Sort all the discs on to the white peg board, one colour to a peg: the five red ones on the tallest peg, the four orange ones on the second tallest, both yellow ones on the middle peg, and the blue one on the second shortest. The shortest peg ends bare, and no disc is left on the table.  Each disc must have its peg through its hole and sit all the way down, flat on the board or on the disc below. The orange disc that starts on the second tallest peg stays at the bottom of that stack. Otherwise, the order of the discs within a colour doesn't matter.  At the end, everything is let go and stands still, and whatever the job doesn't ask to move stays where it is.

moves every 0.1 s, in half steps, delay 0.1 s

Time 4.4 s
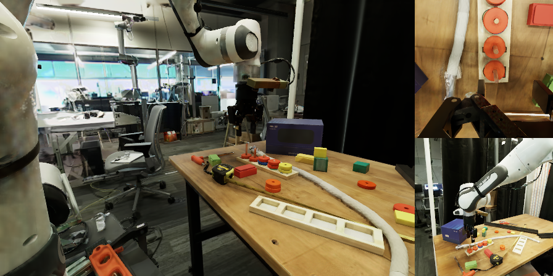C512 R532539423500600498415499448056e467426336

R507500518
R507496518
R507494518
R507494518
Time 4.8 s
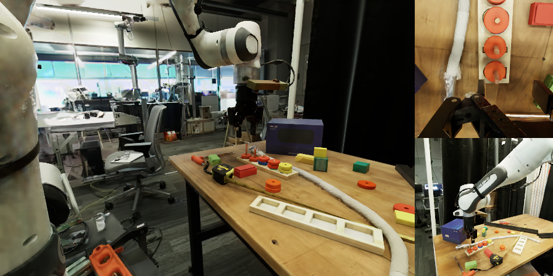C512 R532540424500600499415500448056e467426336

R505496514
R503498510
R502502506
hold
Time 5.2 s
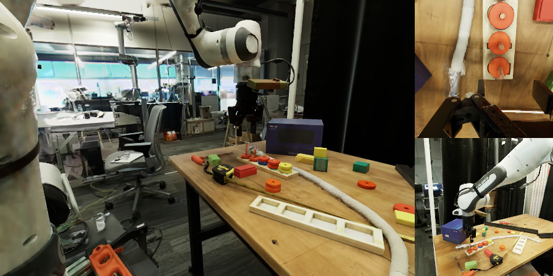C512 R533539426501600500415501447056e467426336

hold
hold
hold
hold
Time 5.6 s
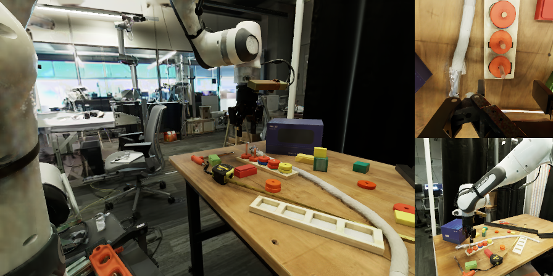C512 R533539426500600500415501447056e468427337

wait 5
R500512498
R500526498
R502550498
R502566498498498500500
R500562496
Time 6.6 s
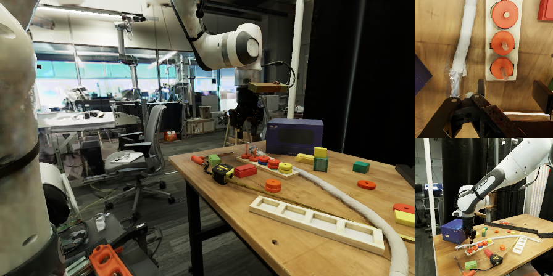C512 R534542426500600501415501447056e468428338

R498558496
R498548496
R498540496
R498534494
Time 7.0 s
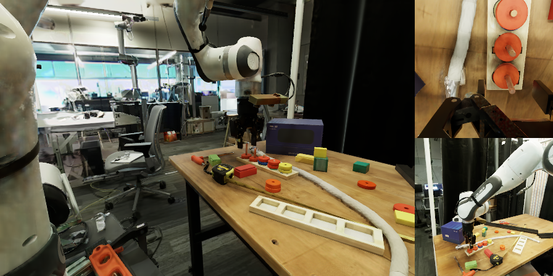C512 R534551427500600500415500447056e471431341

R498528492
R498526492
R498524492
R498524492
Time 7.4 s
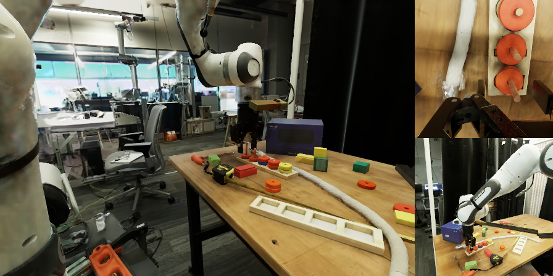C512 R534555427500600500415500447056e472432342

R496524492
R495520490
R495514490
R495510490
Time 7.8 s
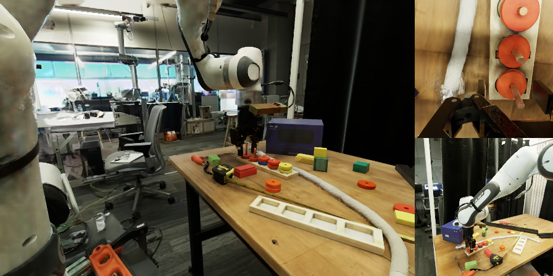C512 R534557427500600500415500447056e473433343

R495506490
R495504490
R495504490
R495504490
R495504490
R498500492
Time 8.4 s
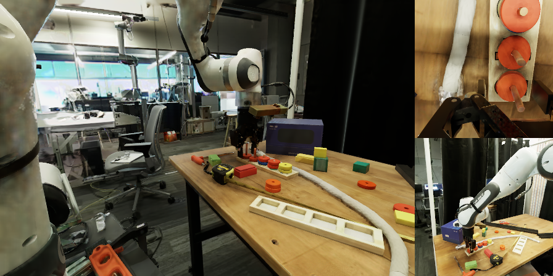C512 R534559426500600500415500447056e473433343

R498498494
R500494496
R500494496
R500494496
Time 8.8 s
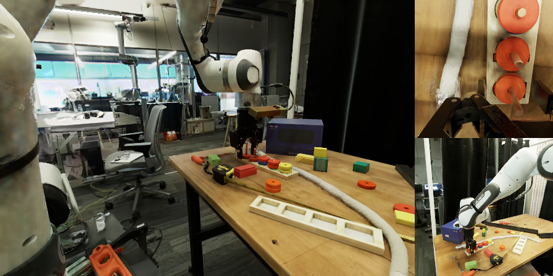C512 R534559426500600500415500447056e473433343

R500494496
R500496498
hold
hold
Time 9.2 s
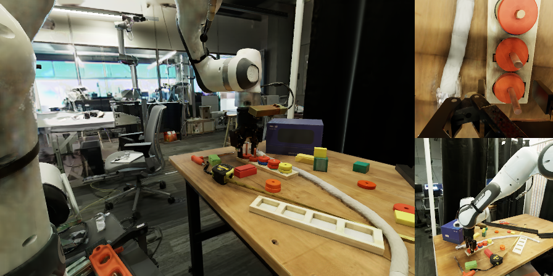C512 R534558426500600500416500446056e472433343

hold
hold
R500500500500500502460
R500500500500500500460
R500500500500500500460
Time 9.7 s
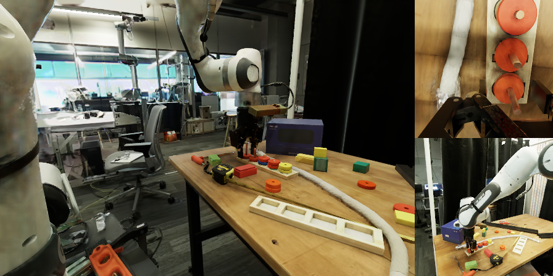C512 R534558426500600500416500446044e472433343

R498500500500500500460
R498500500500498500464
R498500500500500500464
R500500500500500500464
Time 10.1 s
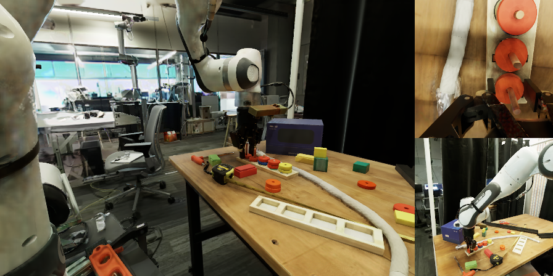C512 R534558426500600500416500446036e472433343

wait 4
R498486496
R496472494
R496452494
R496436494
R494426492
